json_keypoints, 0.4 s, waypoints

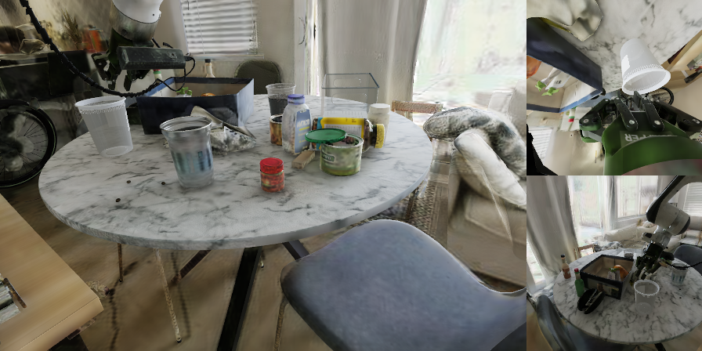R 450 101 165, -3 67 -74, -99 9 11, 36. Camera 88 -654 272, 69 57 -46, 62 -79 -6
{"arm": {"points": [452.9, 21.4, 253.9, 477.2, 99.0, 161.3, 421.9, 103.8, 167.7]}}

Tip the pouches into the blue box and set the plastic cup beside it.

{"arm": {"points": [449.4, 16.4, 286.8, 476.1, 95.3, 196.0, 420.8, 101.4, 202.3]}}
